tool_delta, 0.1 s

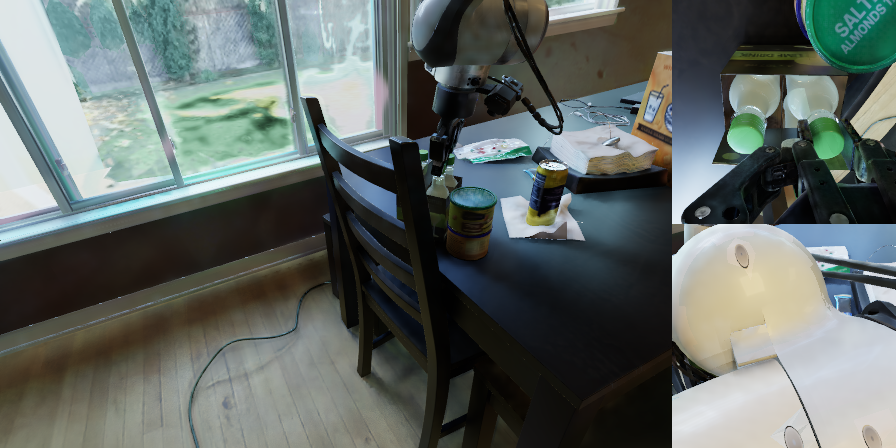R 184 326 700, -13 99 7, -52 -1 -85, 26. Camera 491, -5 54 84, 100 9 0

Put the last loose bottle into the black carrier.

R501501501500500500474
